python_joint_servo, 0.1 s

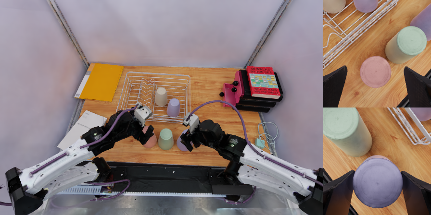R joints 53 48 29 -20 1 1, 168 -98 130, 50 62 -61, 78 -63 0, 67. L joints -48 48 38 -24 -1 0, 189 98 182, 56 -62 -55, -74 -67 0, 85. Camera -115 11 862, 52 2 -86, 2 -100 -1
right.servo_j([0.918, 0.835, 0.514, -0.345, 0.018, 0.018])
right.gripper.move(0.067)
left.servo_j([-0.841, 0.840, 0.665, -0.424, -0.011, 0.004])
left.gripper.move(0.085)

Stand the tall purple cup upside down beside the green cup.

right.servo_j([0.943, 0.855, 0.500, -0.305, 0.040, 0.034])
right.gripper.move(0.045)
